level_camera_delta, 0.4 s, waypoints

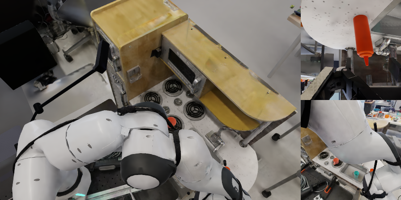R 336 1036 193, 42 62 67, -84 -3 55, 62. Camera 1152, 0 86 50, 100 0 0

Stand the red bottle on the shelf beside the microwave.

R532576544502502496499
